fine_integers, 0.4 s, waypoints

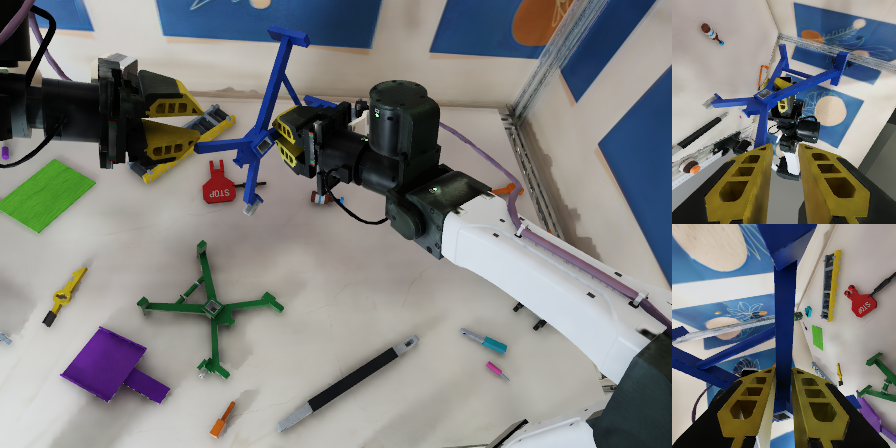R 410 -13 272, 62 74 -27, -29 -10 -95, 13. L 354 82 341, 21 -93 -29, 35 -21 91, 23. Camera -1 -2 699, 53 -14 -84, -8 -99 12
41040,-1321,27218,-16951,7733,-3757,1293,35353,8230,34093,18058,4828,-568,2339

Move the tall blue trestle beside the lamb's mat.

41074,-1156,28713,-16549,7442,-3842,0,35421,8211,33371,18188,5059,-645,2387
